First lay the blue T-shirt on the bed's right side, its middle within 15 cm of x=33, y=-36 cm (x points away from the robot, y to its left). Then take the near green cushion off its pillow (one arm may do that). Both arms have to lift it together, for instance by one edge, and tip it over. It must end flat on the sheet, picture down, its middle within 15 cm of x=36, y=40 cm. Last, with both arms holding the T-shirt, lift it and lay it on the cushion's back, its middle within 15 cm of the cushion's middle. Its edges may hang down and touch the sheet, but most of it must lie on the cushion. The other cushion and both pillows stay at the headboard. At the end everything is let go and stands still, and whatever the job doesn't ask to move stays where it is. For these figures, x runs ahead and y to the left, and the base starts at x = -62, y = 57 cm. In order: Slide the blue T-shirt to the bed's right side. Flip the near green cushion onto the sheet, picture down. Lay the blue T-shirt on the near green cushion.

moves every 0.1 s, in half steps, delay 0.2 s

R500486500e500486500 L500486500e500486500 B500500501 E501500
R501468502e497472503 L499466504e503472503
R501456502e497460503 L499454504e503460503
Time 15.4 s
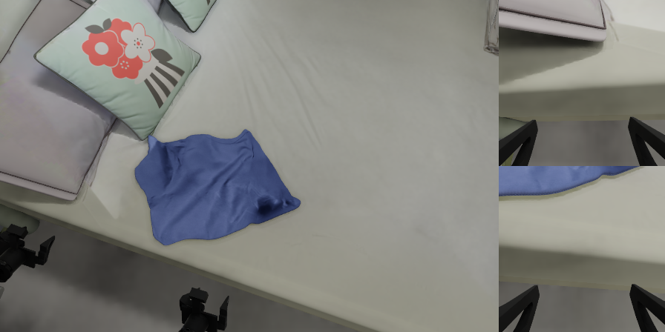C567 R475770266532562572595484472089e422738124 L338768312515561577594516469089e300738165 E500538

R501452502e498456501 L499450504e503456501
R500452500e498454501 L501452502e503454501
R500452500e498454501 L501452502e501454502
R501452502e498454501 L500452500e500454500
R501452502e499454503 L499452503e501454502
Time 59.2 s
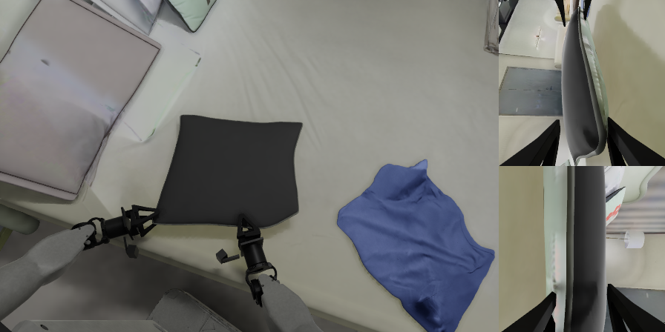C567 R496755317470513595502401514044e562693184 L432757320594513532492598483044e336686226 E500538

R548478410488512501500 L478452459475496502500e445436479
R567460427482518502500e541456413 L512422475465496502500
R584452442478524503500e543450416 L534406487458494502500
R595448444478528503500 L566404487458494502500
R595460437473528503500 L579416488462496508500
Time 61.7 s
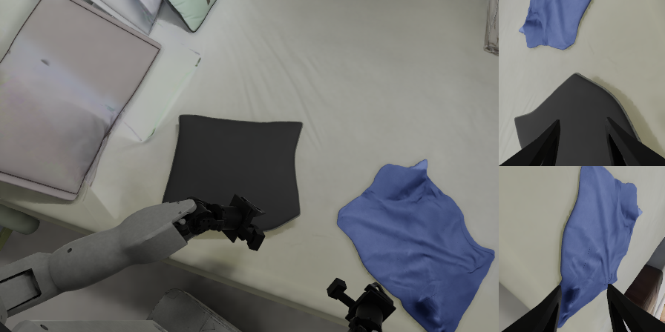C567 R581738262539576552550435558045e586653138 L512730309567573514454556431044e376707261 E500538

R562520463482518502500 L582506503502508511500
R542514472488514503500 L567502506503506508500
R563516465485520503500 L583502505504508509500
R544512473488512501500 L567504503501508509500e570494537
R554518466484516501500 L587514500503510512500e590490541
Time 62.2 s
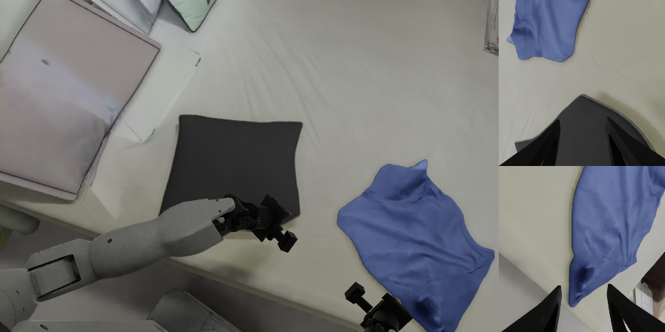C567 R592743255544581538558441557045e587652138 L529734310561578511445553435044e394709269 E500538

R539512476489512502500 L561510505503506508500
R553516472487516502500 L585514508504508509500
R561530462483520504500 L605538500503512512500
R572534460481524503500 L624564499503514515500
R567532463482522502500e486500519 L625550496501514509500
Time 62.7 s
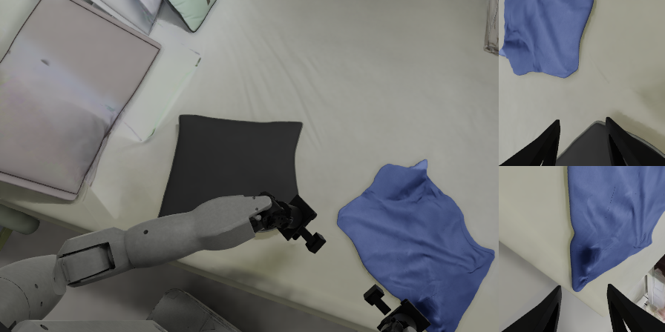C567 R606747248547585523566449555045e587651140 L548742310553584509434548442044e413706275 E500538

R530514480487512502500e483502511 L575524498502508506500
R524516479488512501500 L571526498502508506500
R512534468486512504500 L560530503503506505500
R508530468487512506500 L549538501501504509500
R503512483494506502500 L533506492
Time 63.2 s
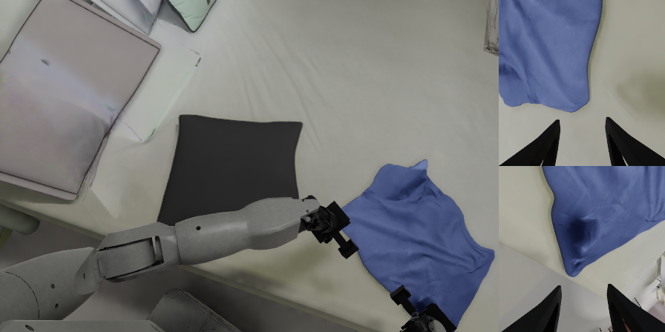C567 R619753243549587508573454551045e586652143 L568756310548588506427543448044e436697276 E500538

R493502493e496504493 L517486493e512494507
R493502493e502504492 L507484500e498508511
R491506489e504504492 L497494507e492516510
R491506489e506504491 L494500506e493520507
R492506491e506504491 L495500503e493520504
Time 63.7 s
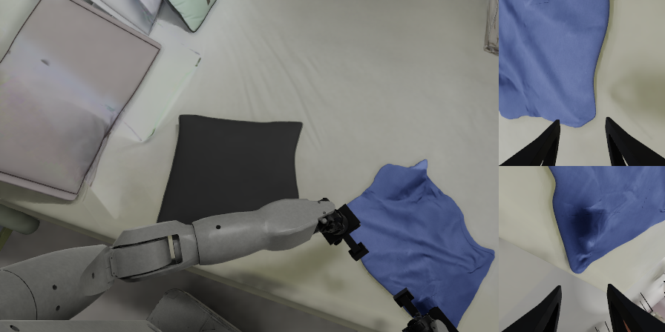C567 R621753242549587506573454550045e583653144 L573756308548588505425544450044e444691275 E500538

R494502494e507504493 Le493520504
R496500498e507504493 Le494520506
Re507504493 Le494520506
Re507504493 Le493522504
Re509504492 Le493522504
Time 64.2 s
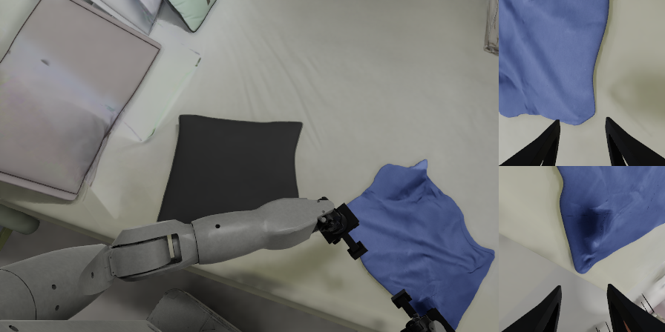C567 R619754241548587506574456551045e582655145 L573756309547588505425543450044e446690275 E500538

R508526512500502500500 L516522502
R512554526 L532548508500504500500
R507558529500502500500 L532552505
R501544531 L533530499
R506532527 L528522498
R509530525502502499500 L523524499
R511524512 L515524497e529478507
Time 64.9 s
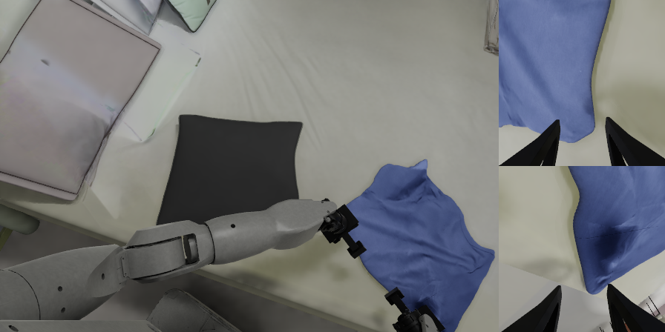C567 R620768244547588503576458550045e579662151 L578768311547588505425543451044e454687274 E500538

R505520511e482522509 L507522496e518482509
R501514509502498499489e483518504 L503512505500502500490
R496512505503498501489 L504504509502500499490
R492516496501500502483 L505504504502500499483
R499514496500500500489 L504506499499500498488
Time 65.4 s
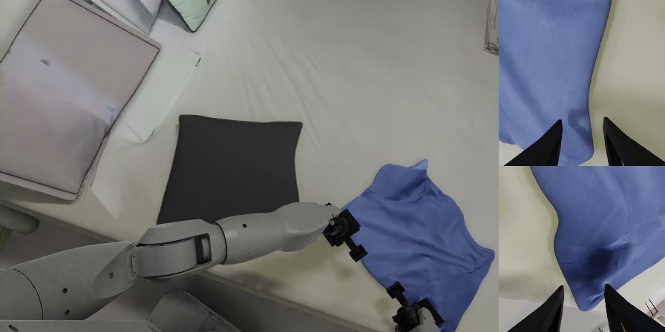C567 R622772247549587504575456549033e576667155 L579775311547588504424543451034e459684274 E500538

R501508502500500500482 L507504496499500498481
R500500500500500500488 L500500500500500500488
R500500500500500500494 L500500500500500500500 B500500500
hold
hold
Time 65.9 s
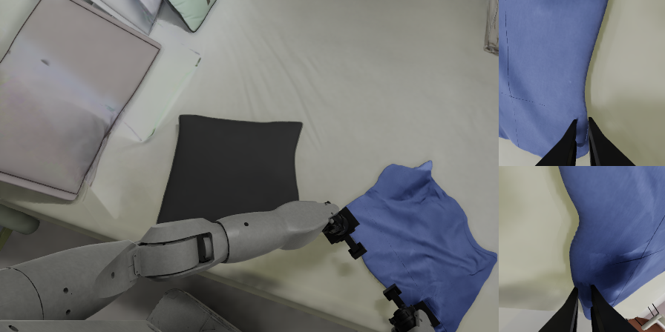C567 R622775246549587504575456549011e574669155 L579775312548588505424544451011e460683274 E500538

L502496496
L501496497
R501488502500500500523 L506492494499500498524
R502480503501500502523 L507488488497502499524
R503488501 L503496491
R502500499500500500490 L504504495500500500490
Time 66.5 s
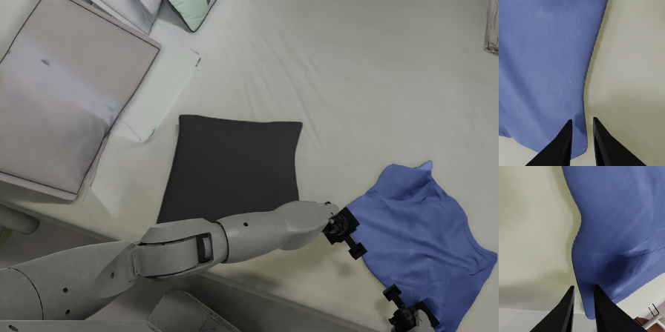C567 R622775246548587503575456549032e574669155 L579775312548588505425544451032e460683274 E500538

R504504499501500497476 L502506499501500502476
R503504501502500499481 L502504499500500500481
R502500499500500500487 L499500498500500500486e499494510
R498498501500500500489 L498496501501500502490e496494512
R499496503500500500490 L497494502501500502491
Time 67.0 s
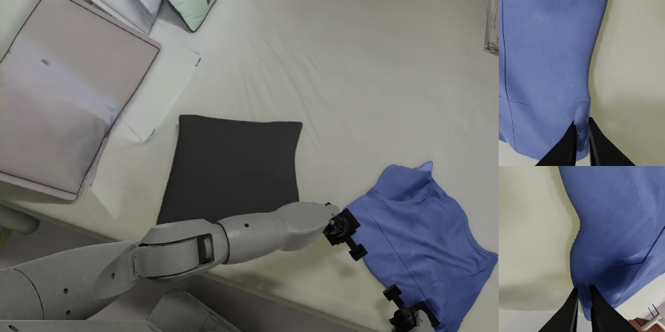C567 R623775246549587504575456549011e574669155 L580775310549587504425545452010e460683274 E500538

R499496503501500502490 L498496501500498500491
R498496504501502502490 L499496503498498501491
R497496502 L495500503
R497498502
R497498502 L500496500
L500496500
hold
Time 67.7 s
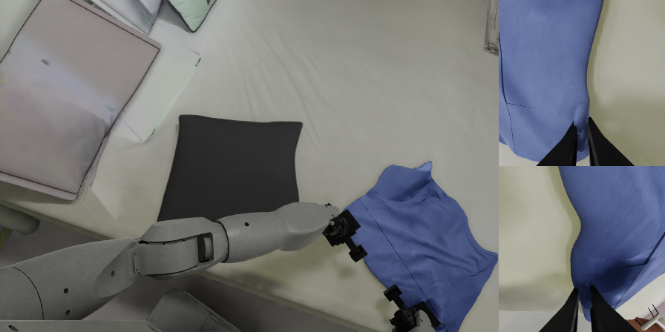C567 R623776246549587504575456549011e574669155 L580775310549587504424545452010e460683275 E500538

hold
hold
hold
hold
R502496499
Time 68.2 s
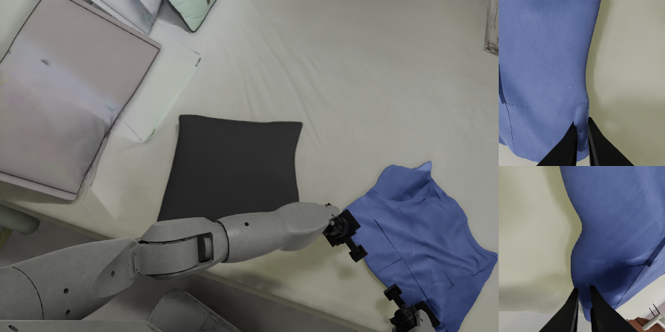C567 R623775246549587504575456549011e574669155 L580775310549587504424544452010e459683275 E500538

R502496499
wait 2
R502484499 L501484502
R503470501 L502470503
R509436503 L506438508
R517406508 L513408513502500496492
R527374516503498493490 L519378518504500492492
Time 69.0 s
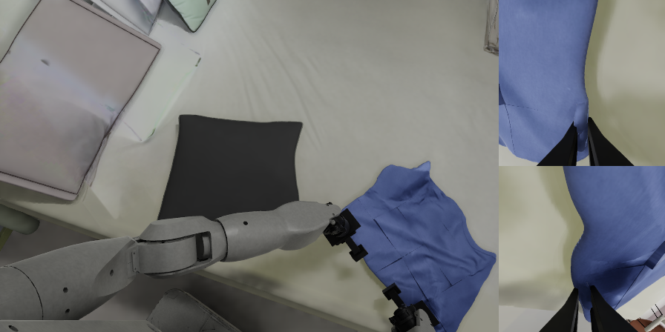C567 R620772246547588503577458549011e576666154 L578772310545589503423541451010e457683277 E500538

R533358521503496491490 L523364523505500489492
R531350525503496491490 L523352528505500489492
R532348527505496489490 L522346529506498491492e480474557
R520346523504496488491e468524466 L515344531506500491492e482470560
R503348519503496491491e479514476 L510342537508502490492
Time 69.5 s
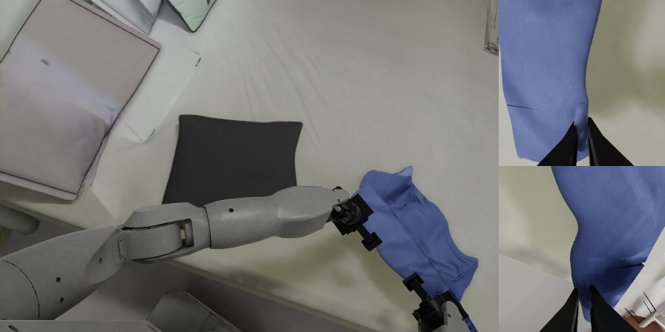C567 R629740253550586506574453548010e581658149 L583741314550587506427546450009e450683286 E500538

R497346531508496487491 L499348539508498487492
R495352539511494483491 L492352542512494485492
R486360543512494482491 L478350546515494483492
R479360548512494482491 L469354547515494483492
R468362557516492480491 L457354550517494479492
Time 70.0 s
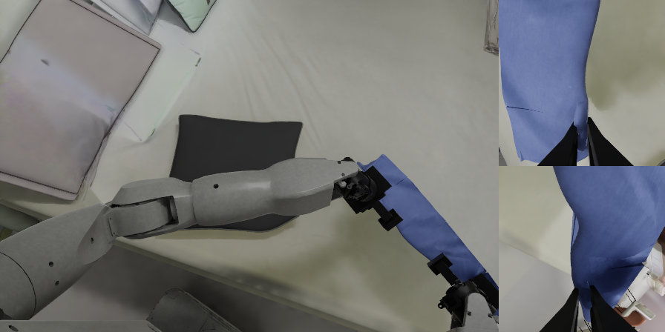C567 R627705259557581512568445548010e578661147 L581706321556582512431554452009e443678298 E500538

R466360561517490479491 L449356553519492478492
R464356562521490477491 L443358552521492477492
R464352562521492477491e503512551 L445360551519492478492
R462364569517490479491e499520568 L438368555518490481492
R458374578516488480491 L434376560518488481492
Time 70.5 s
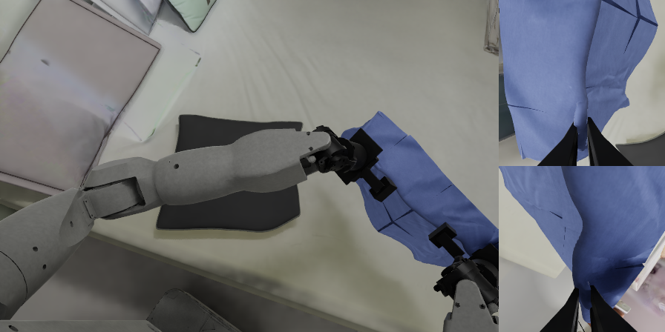C567 R618674273568569526555429545010e579663156 L569674331568569525445570456009e430674307 E500538

R452392590515488483491 L426396569516486484492
R447404598513486487491e479534613 L419416573513486487492
R440424612511484491491e458550631 L407438581509484492492
R429440629509482492491e443552646 L400452588507480496492
R417452649507478496491e438542659 L392468598506476498492
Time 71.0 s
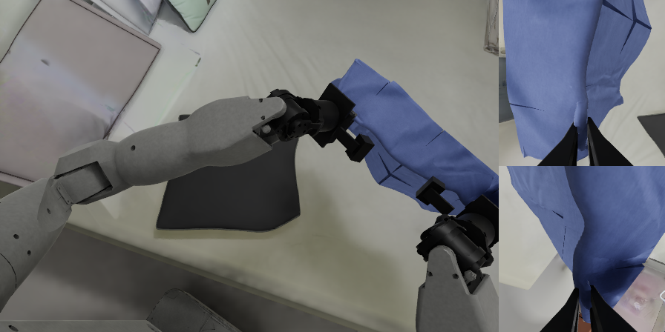C567 R607651293571558540541420543010e577668176 L551650346572558538458580458009e416670314 E500538

R414454663505476497491e433530670 L388474606506476498492
R410450672504476495491e429518672 L383472609508474497492
R404452681506476494491e426504674 L381474610506474498492
R404456684506476494491e424494668 L380476609506472498492
R399458685506476494491e423484659 L378480610508472497492
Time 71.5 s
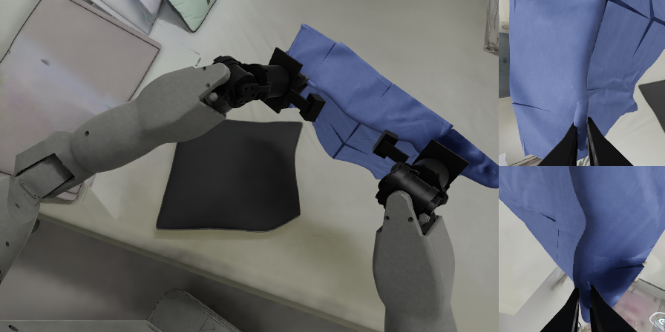C567 R588649320563559551535420549010e565676203 L526646365565558548464580452009e398667317 E500538

R394468681504476495491e421478649 L377488604506472498492
R391478676502476496491e423472637 L376494599506474498492
R388490668502476496491e423470623 L376506592506474501492
R387500659501476497491e424468610 L376514587504474502492
R390506645501478497491e427466599 L378518581501476502492
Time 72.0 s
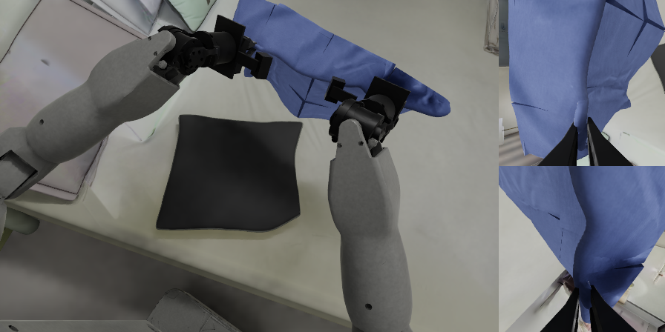C567 R568647354553557562525419553010e551674229 L498645387555557561475581447009e380664315 E500538

R395508635500480500491e432462589 L382520576501478502492
R402508620500480500491 L388520570501480502492
R413506608499482498491 L396520564501482502492
R439500579501488497491 L422510549503488501492
R459494554502492499491 L449504532503492501492
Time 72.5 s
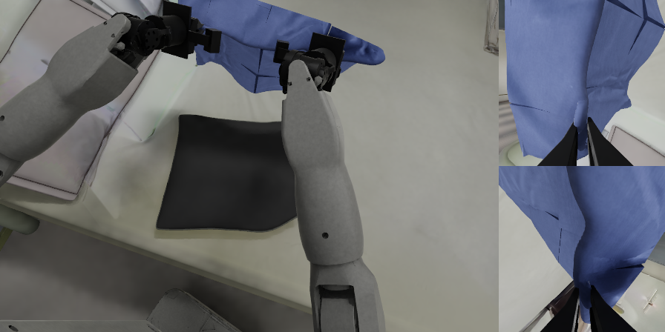C567 R544653386541559569515420559010e536667249 L470652404542559569484579441009e365662311 E500538

R483490525e503478515 L477498515
R501490509e515484504 L496490508
R511488502 L502488503
R513488501 L504486502
R510488501 L503486505506502498492
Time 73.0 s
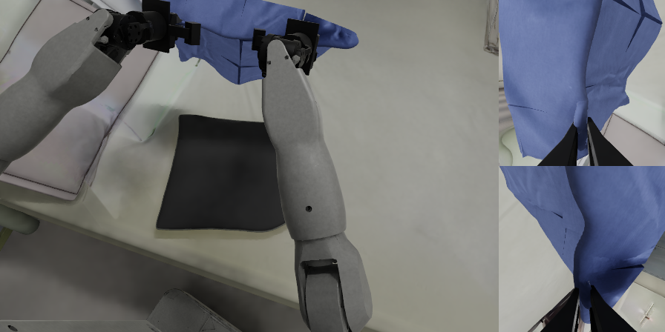C567 R536654393537560571513421560010e531662255 L462655409538561570486578439009e361661309 E500538

R510488501 L503486505506502498492
R506490501 L501490502
R506492501 L500492500
R504492499 L500494500
R503494501 L501496502
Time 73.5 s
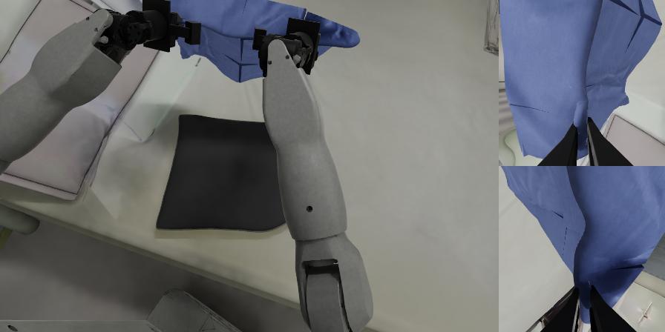C567 R537653393538559571513420559009e532662255 L462653409539559571487580441009e361661308 E500538

R503496501
hold
hold
hold
hold
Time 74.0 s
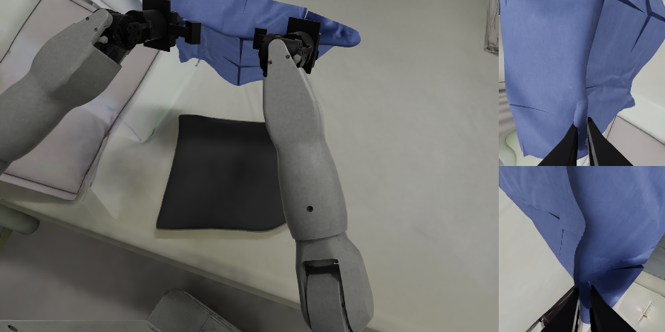C567 R537653393538559571513420559009e532662255 L462653409539558571487580442009e361661308 E500538

hold
hold
hold
hold
hold
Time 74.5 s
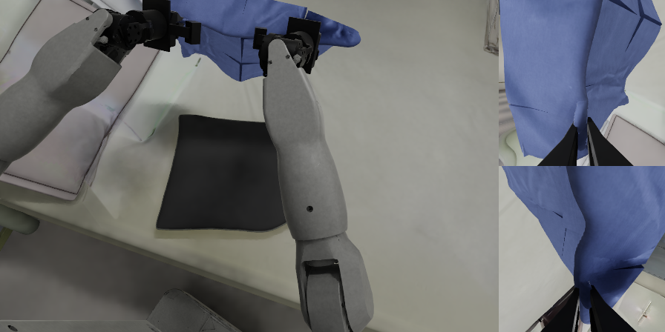C567 R537653393538559571513420559009e532662255 L462653409539558571487580442009e361661308 E500538

hold
hold
hold
hold
hold
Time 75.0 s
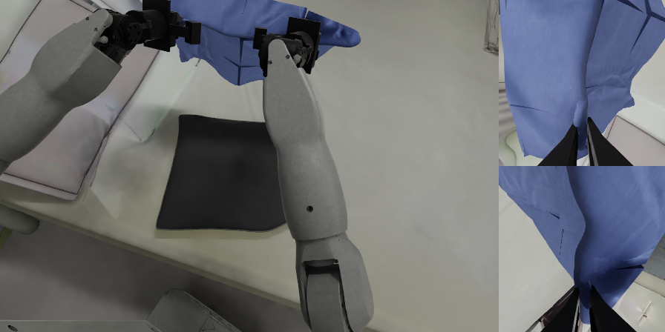C567 R537653393538559571513420559009e532662255 L462653409539558571487580442009e361661308 E500538

hold
hold
L500496500
hold
hold
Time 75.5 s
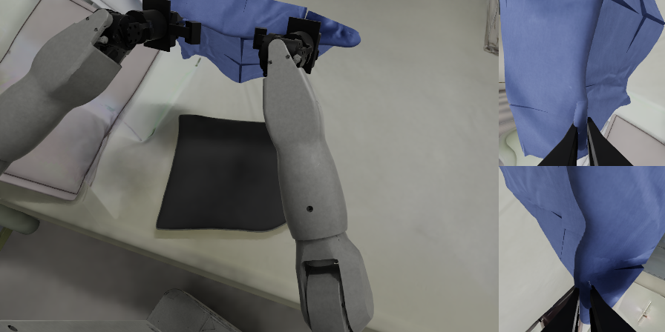C567 R537653393538559571513420559009e532662255 L462653409539558571487580442009e361661308 E500538

hold
hold
hold
hold
hold
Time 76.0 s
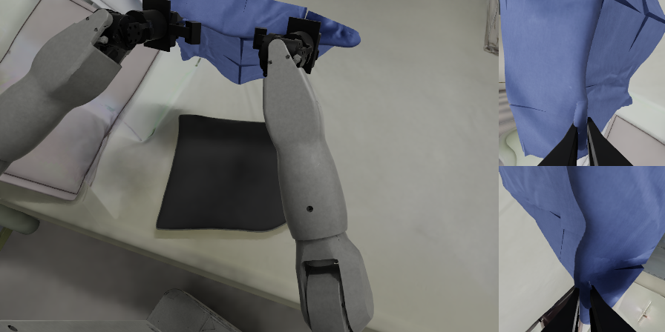C567 R537653393538559571513420559009e532662255 L462653409539558571487580442009e361661308 E500538

hold
hold
R494508487 L494506487
R491520475 L489518476
R482546447 L479546447498498501492
R472580425494500502492e524554434 L470576422495498503492
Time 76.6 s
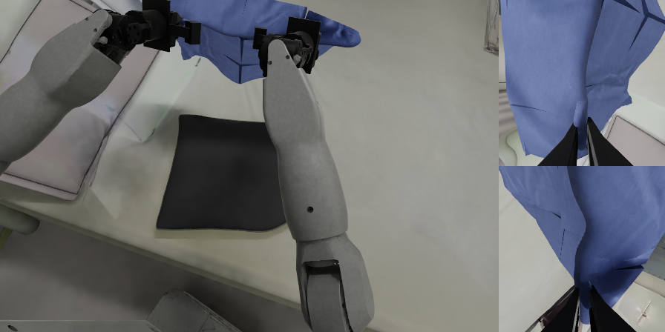C567 R536652392538557573512419557009e533665252 L462653408540557572487581443009e359662306 E500538

R468598411491498501492e524562420 L462592403492498503492
R469600406491498501492 L460598392494498502492e436528406
R468594401495498503492 L457602384e436532392
R467598399492498503492 L452604376497496502492e436534377
R466600398492498503492 L451616364e437536362
